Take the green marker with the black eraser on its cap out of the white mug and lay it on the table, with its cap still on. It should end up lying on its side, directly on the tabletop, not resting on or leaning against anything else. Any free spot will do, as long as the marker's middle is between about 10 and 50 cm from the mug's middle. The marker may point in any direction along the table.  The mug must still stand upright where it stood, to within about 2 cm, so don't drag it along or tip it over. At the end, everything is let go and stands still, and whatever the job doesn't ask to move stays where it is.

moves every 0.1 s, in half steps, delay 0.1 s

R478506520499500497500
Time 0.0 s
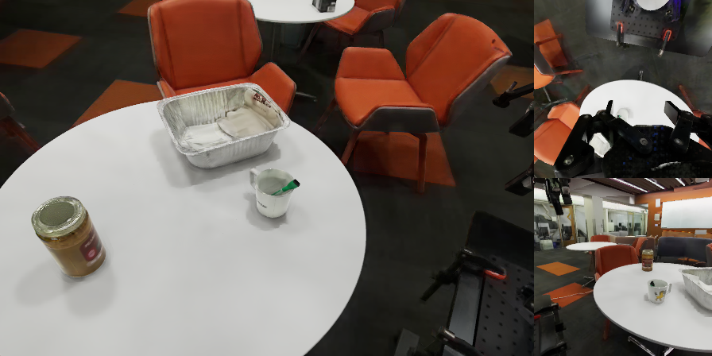C545 R581569328499596527463525410088e696506272

R456512540495500496500
R438514556493500495500
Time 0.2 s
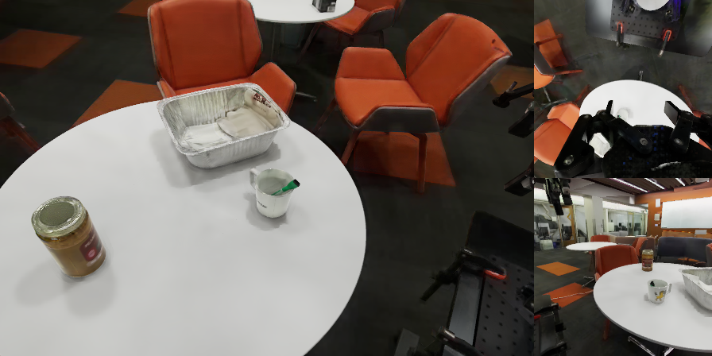C545 R581570329499596527463525410088e695505272

R424514571492500493500
R417514579493500491500
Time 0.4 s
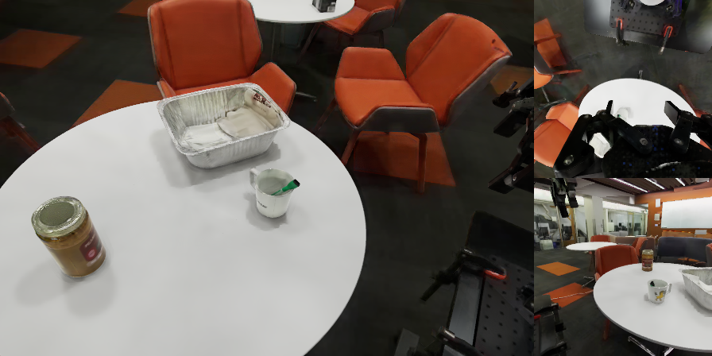C545 R577572332500597526463524410088e690501274

R415514578493498491500
R413516579491498490500
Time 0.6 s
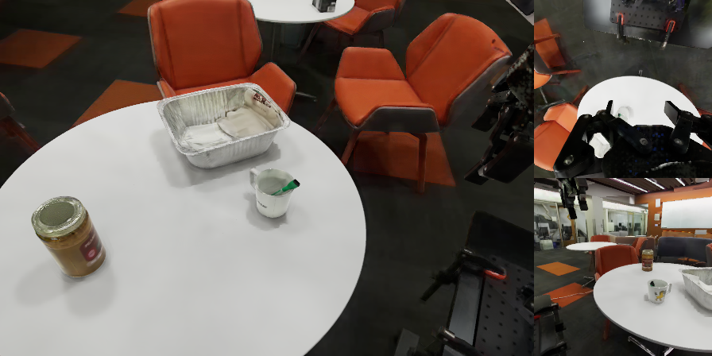C545 R572573336501597524463523410088e683496276

R413516579491498490500
R415516578491498490500
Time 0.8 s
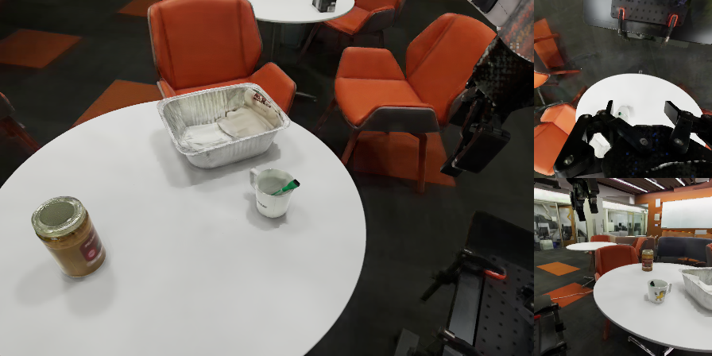C545 R567575341503598522463522410088e675491280

R414518580491498490500
R413520579493498491500
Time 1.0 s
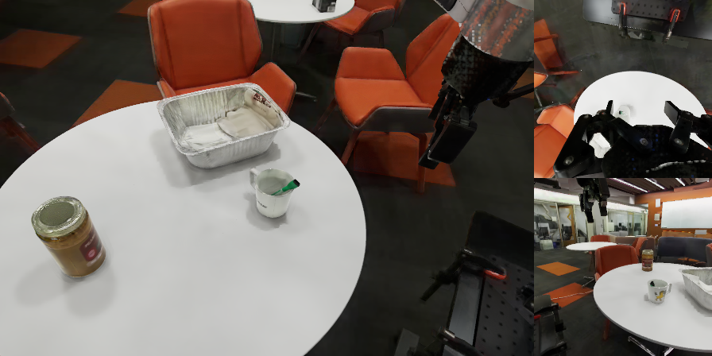C545 R562577346505598520464520409088e666487285

R414522580492498493500
R414524580492496493500
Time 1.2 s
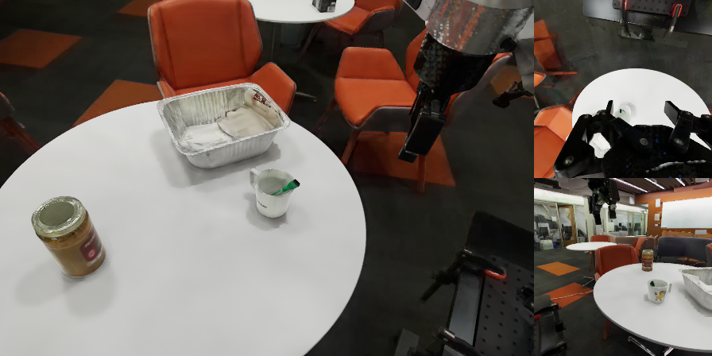C545 R557579350507598518464519409088e658485289

R414526580490496492500
R417526579491496490500
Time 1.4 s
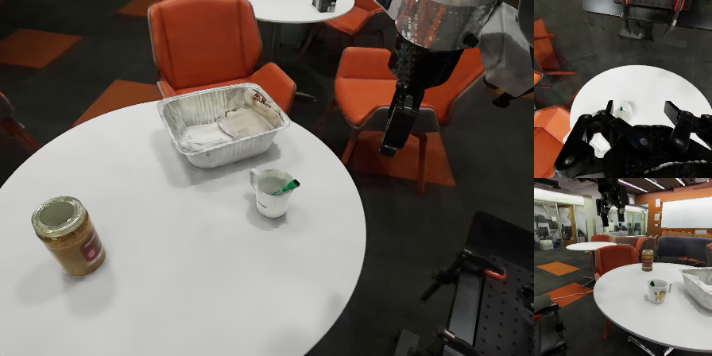C545 R552581355509598515464517408088e651484294

R417530579491498490500
R419534580491498490500
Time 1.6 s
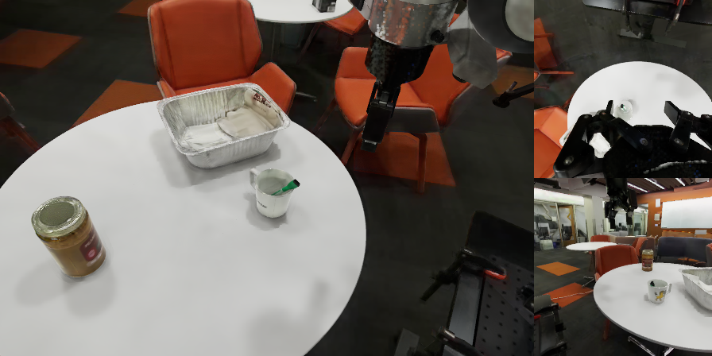C545 R547583359510599513465516408088e643484300

R422534576491498488500
R427538576489498488500
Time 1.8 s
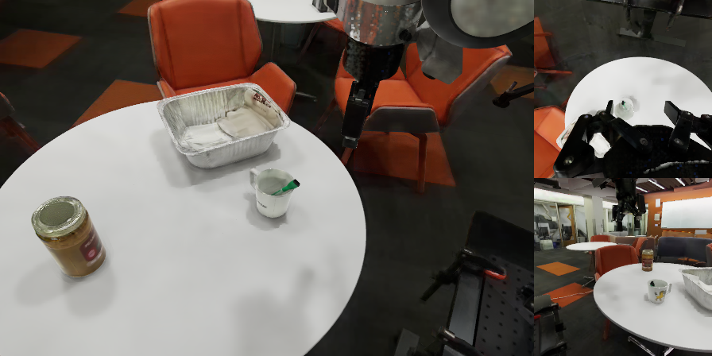C545 R541587364512599511465514407088e636484305

R429540575488498485500
R432540572488498485500
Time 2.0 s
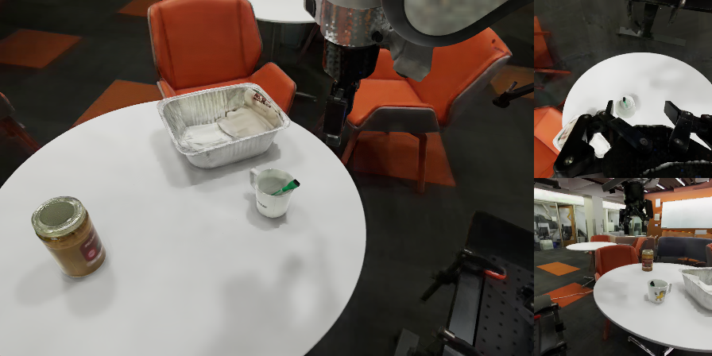C545 R536590368514599509465513407088e629486311

R435544570486498485500
R435548570486496485500
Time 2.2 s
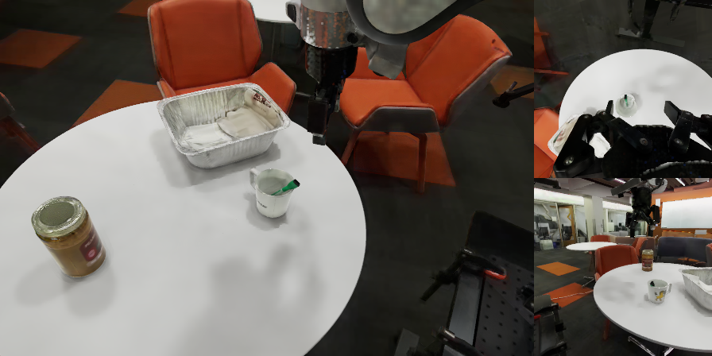C545 R532594373516599506465511407088e622489316

R438550567486496485500
R441556566486498485500
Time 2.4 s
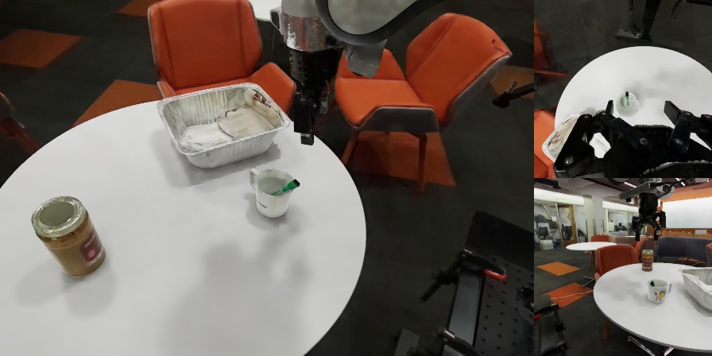C545 R528598377519598503466509406088e615493321

R445562561486498485500
R448560556486498486500
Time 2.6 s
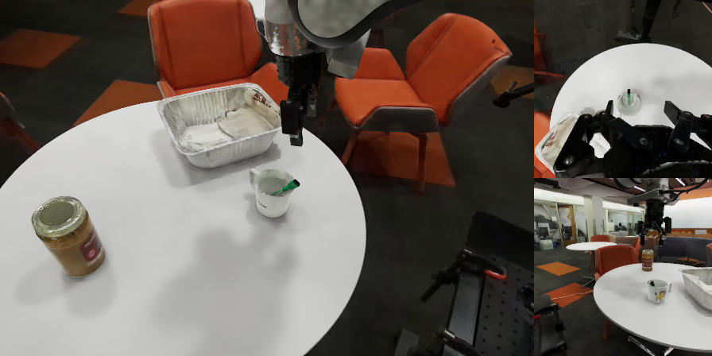C545 R524603381522598500466507406088e609498326

R459544545489498490500
R468536537489498490500
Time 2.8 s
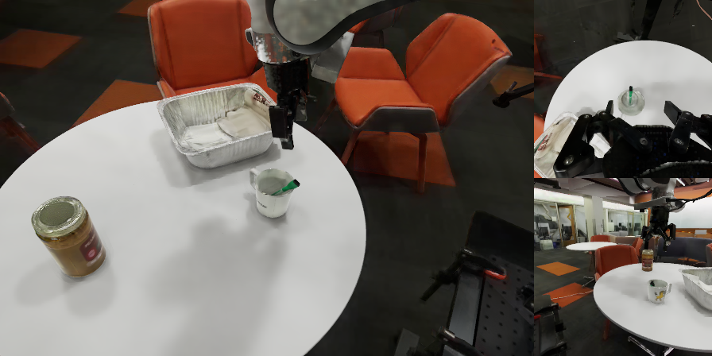C545 R521608384525597497467506406088e604503330

R475530529491498490500
R479524524490498492500
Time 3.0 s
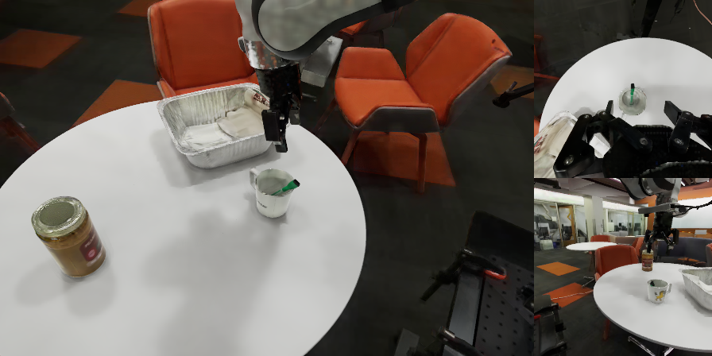C545 R519612386527596495467504406088e600507333

R482522521492498493500
R487518519491498495500
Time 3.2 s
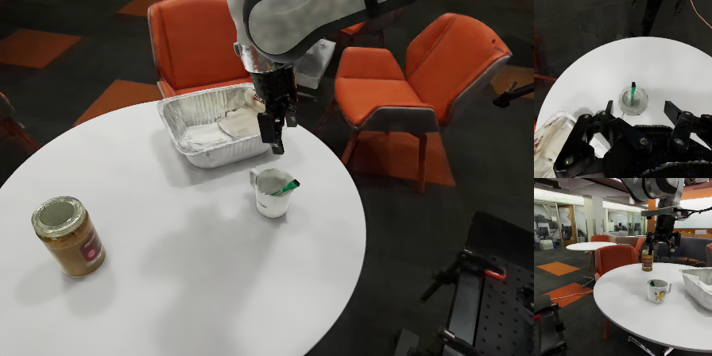C545 R518614387529596494467503406088e597511335

R488514517491500495500
R490510516493500495500
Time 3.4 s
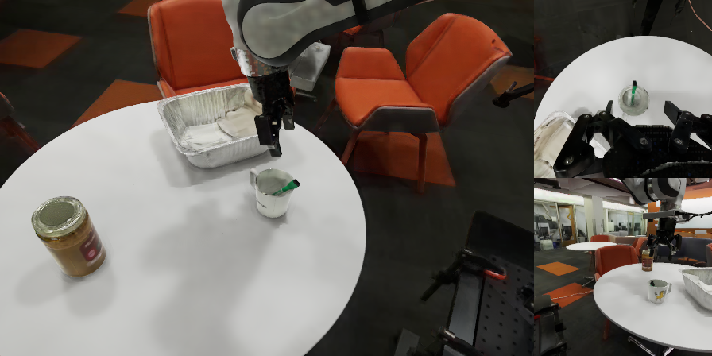C545 R517617388530595492467503405088e596513336

R491508514493500495500
R490508511493498495500
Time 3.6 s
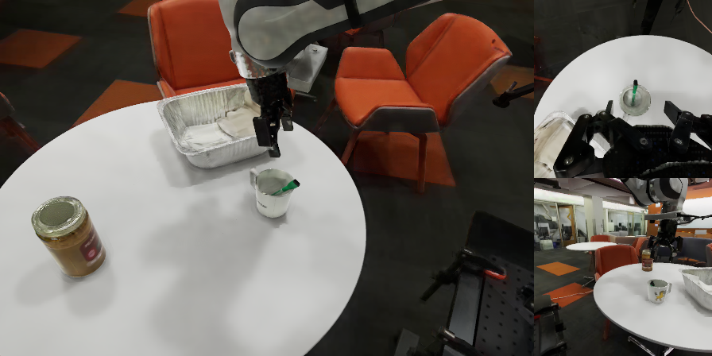C545 R517618389531595492467502406088e595515337

R492508510493498495500
R493502508494498498500
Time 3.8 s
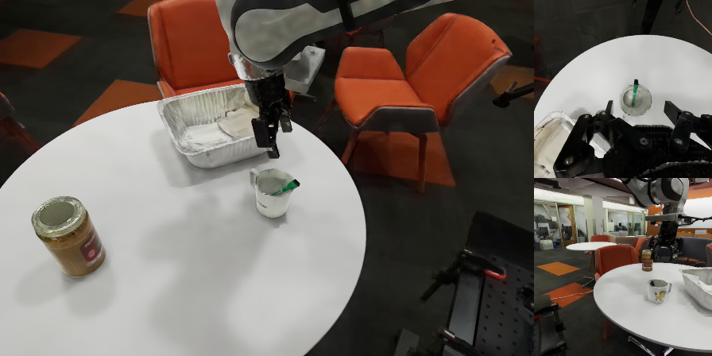C545 R516619389532594491467502405088e594517338

R494498506
R496492505
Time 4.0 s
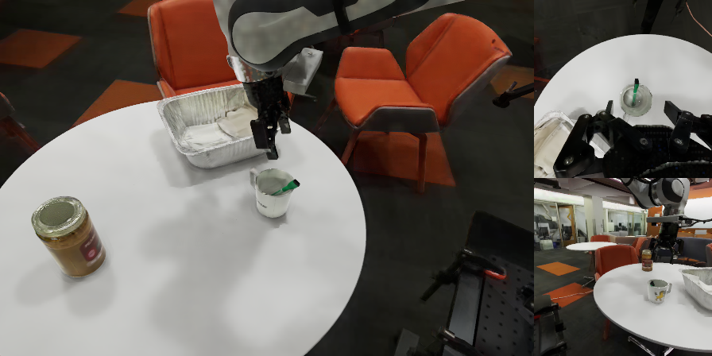C545 R516621390532594490468501405088e593518339

R496490505
R499490504
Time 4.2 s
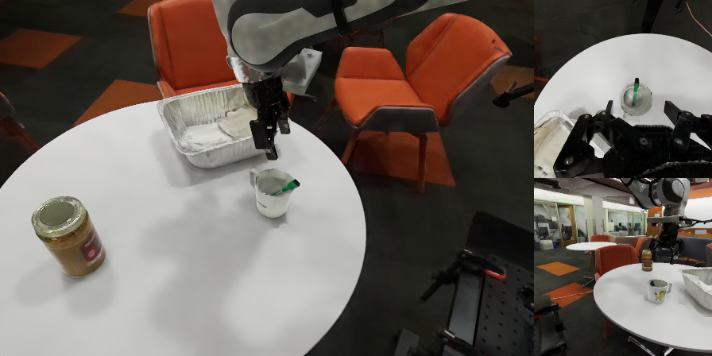C545 R516621390532594490468501405088e593519339

R499490504
R499492502
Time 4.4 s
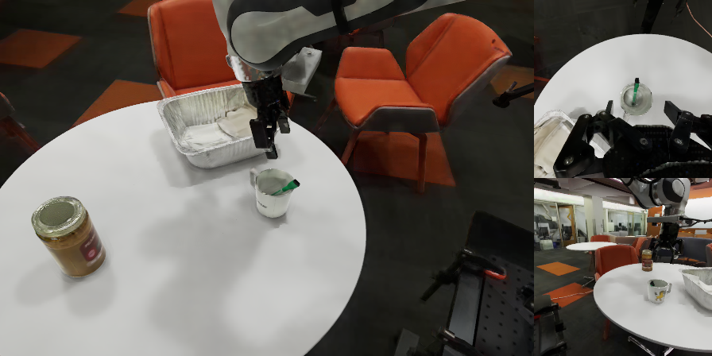C545 R516620390532594490468501405088e593519339

R499496502
hold
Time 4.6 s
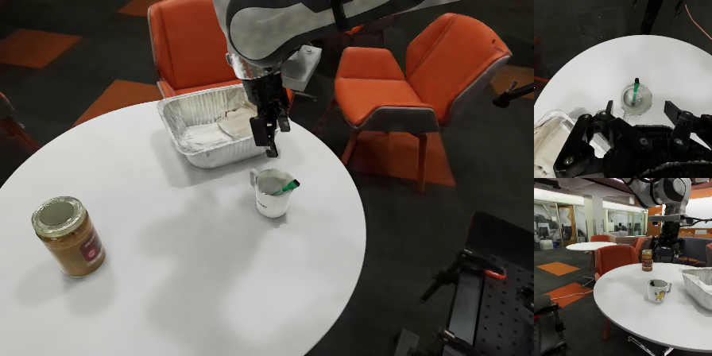C545 R516619390532594489468500405088e592519339

hold
hold
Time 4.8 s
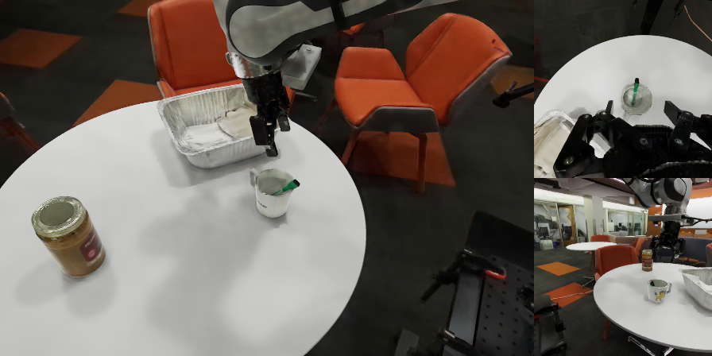C545 R516619390532594489468500405088e592519339

hold
hold
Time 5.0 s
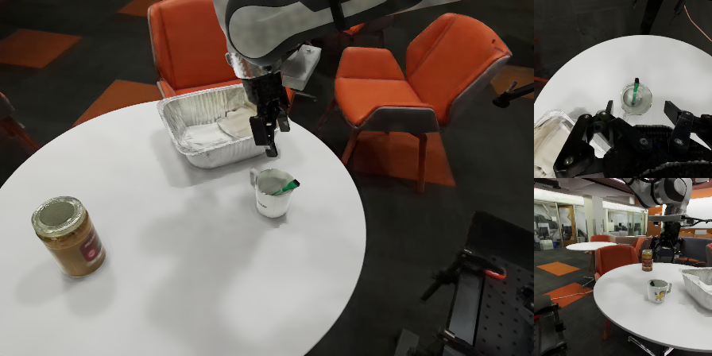C545 R516620390532594489468500405088e592520339

hold
R517514487497500490500
R536530475496500482500
R545544469493500478500
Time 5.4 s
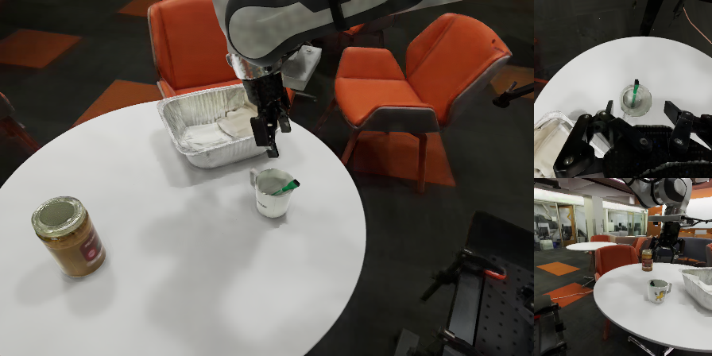C545 R517620389534593488468499405088e592520339

R544554471495500477500
R540558476497502480500
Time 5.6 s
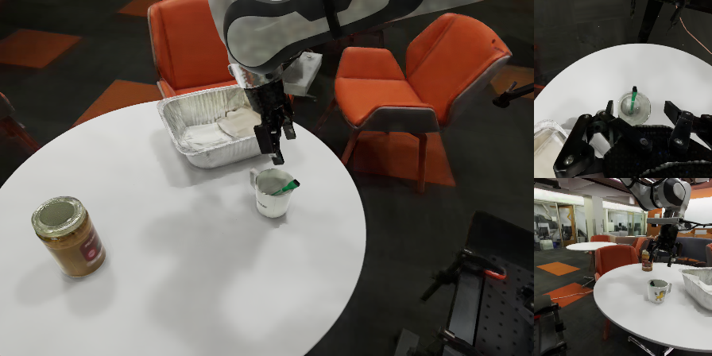C545 R520623387539591485468498405088e591521339

R534556482500502483500
R527552488502502488500
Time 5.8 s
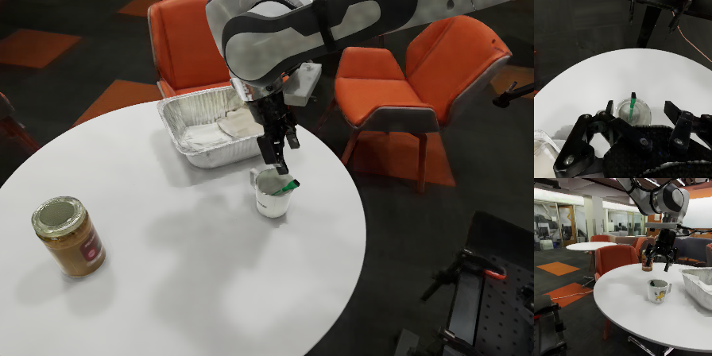C545 R523628385543588483468497405088e590523340

R522548493503502491500
R518542498506502494500
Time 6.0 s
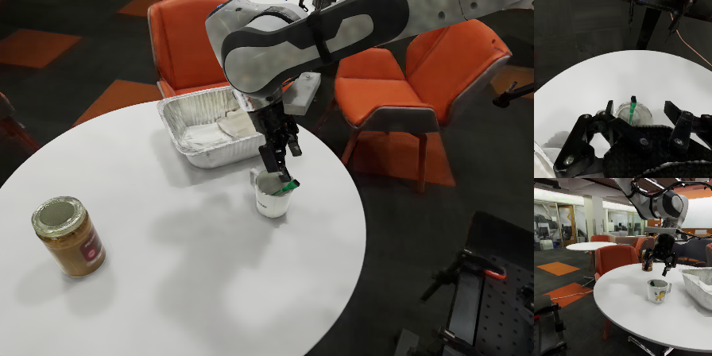C545 R524632384546587482468497405088e589525340

R513538500508502496500
R508534501507502498500
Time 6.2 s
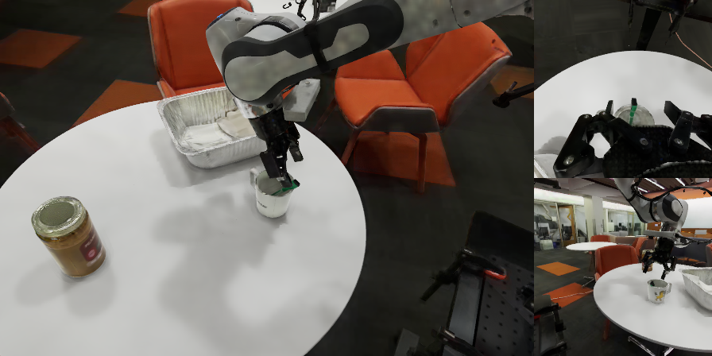C545 R526635383547586481468496405088e588527341

R505530504509502499500
R502526505510502501500
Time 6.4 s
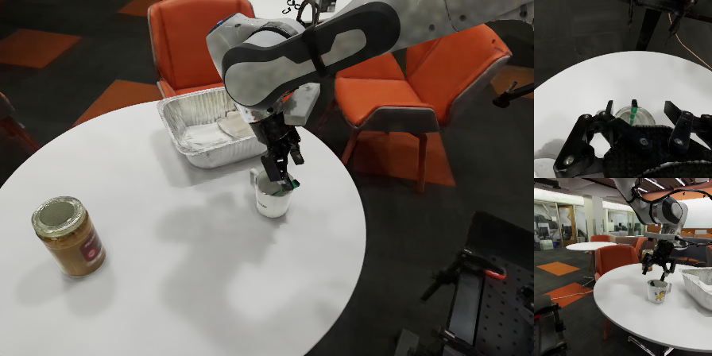C545 R526636383548585480468496405088e587528341

R500522506510502501500
R500518506510500501460
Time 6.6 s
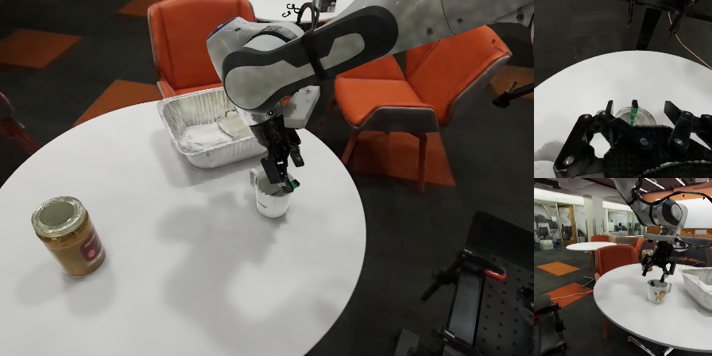C545 R527638382548585480468496405088e587528341

R500514506510500501460
R500512506510500501460
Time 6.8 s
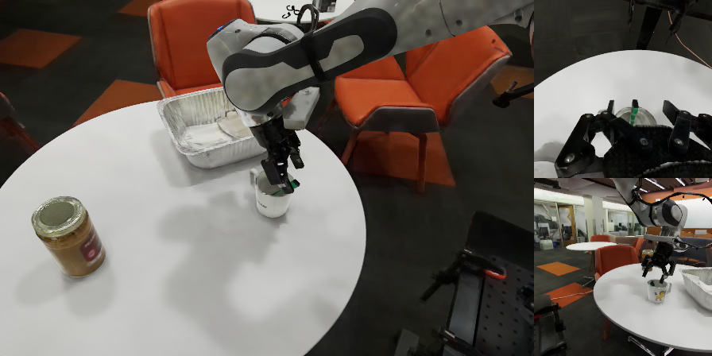C545 R526638382548585480468496405080e587529341

R502512507510500501460
R502512507510500501460
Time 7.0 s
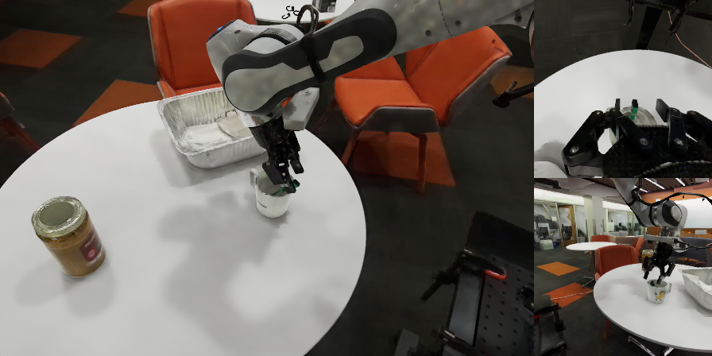C545 R526639382548586481468496405060e587529341

R502510505508502501460
R504504501504502499460
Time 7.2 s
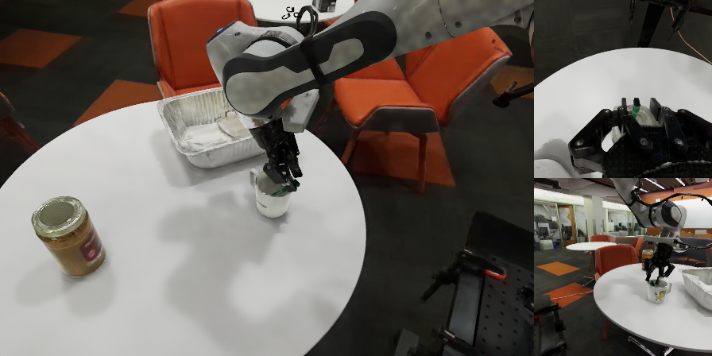C545 R526640383548586482468498405041e587529341

R504500499502500501463
R502496501502500501473
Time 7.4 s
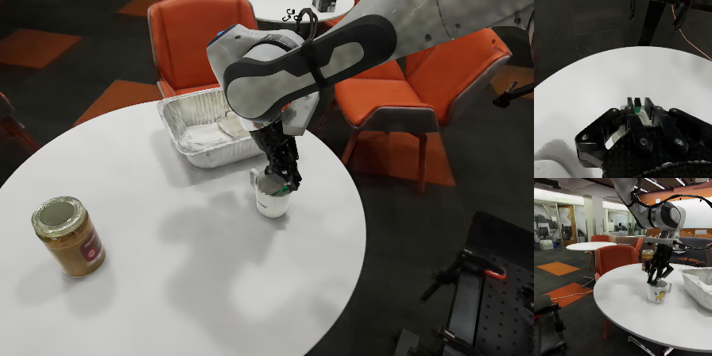C545 R526641383548586483468500405022e587529341

R503494499500500500483
R505484498500500500489
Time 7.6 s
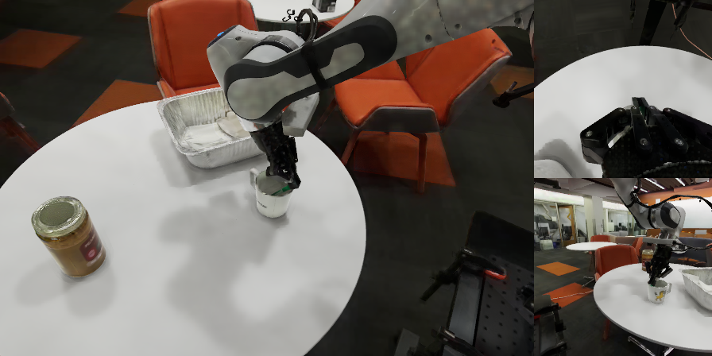C545 R526641383548586484468500405011e587528341

R510476497500500500489
R515452495499500502489
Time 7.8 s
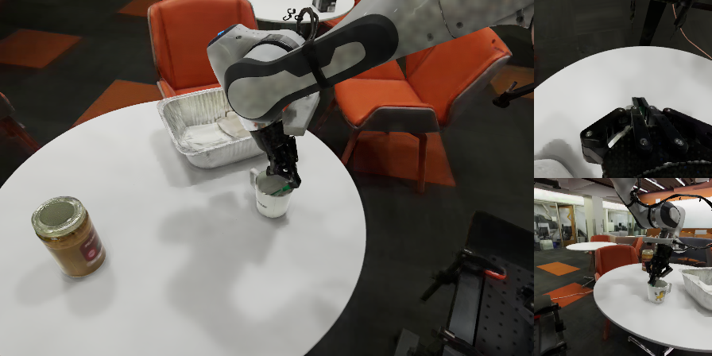C545 R526640383547587484468500405011e587528341

R517430493
R525414490505500517490
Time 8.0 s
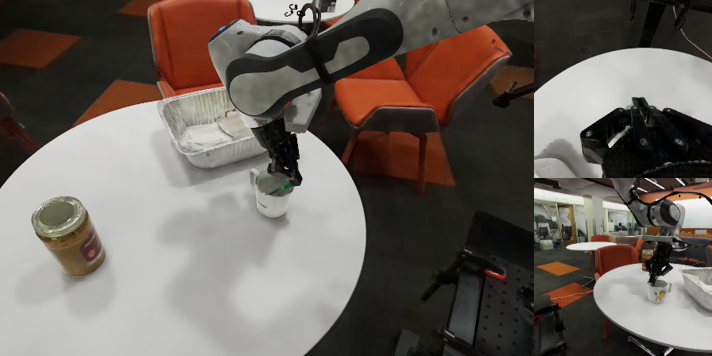C545 R527637383547587484468501405011e588525340

R533406486507500528490
R536408483510500537490
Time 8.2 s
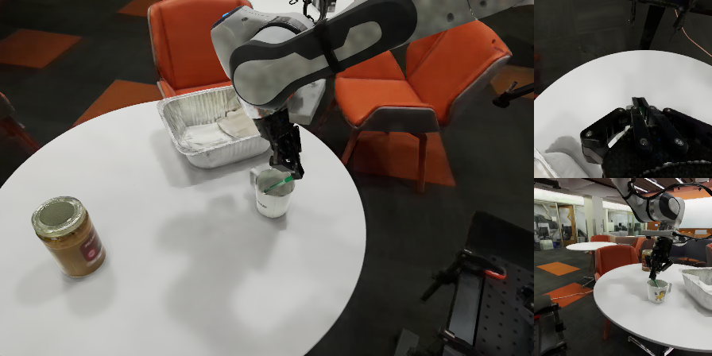C545 R527632384544589487468502405011e591520338

R540412478510500544490
R535440474503500533490
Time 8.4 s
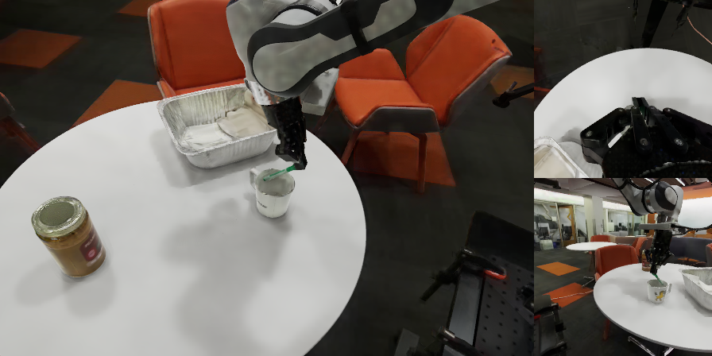C545 R528625385536593491467503406011e597511335

R529466472499498521490
R517488476494498511490
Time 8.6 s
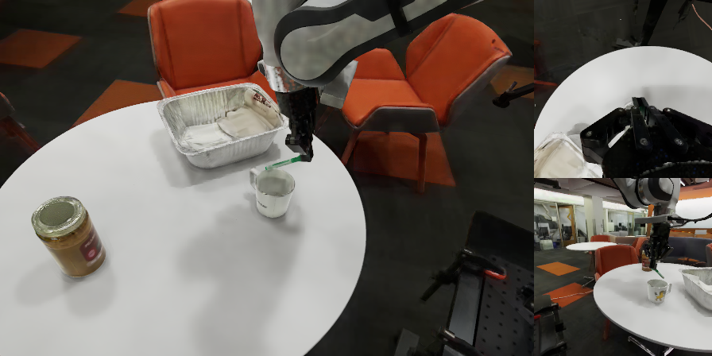C545 R531620384528596494466504406011e604504332

R502502482494496506490
R494506487492496506490
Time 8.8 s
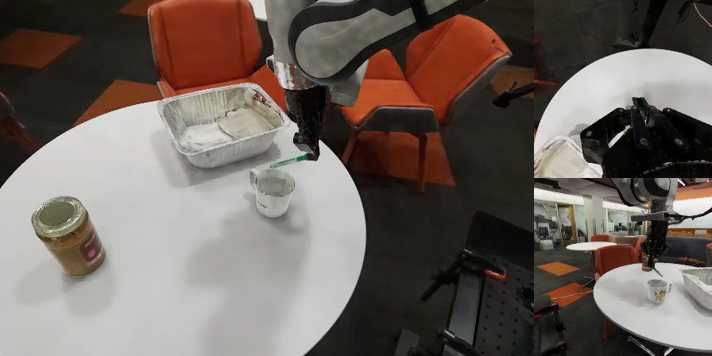C545 R533619383527596494466504406011e607501330

R491504490492496506490
R491500495494498504490
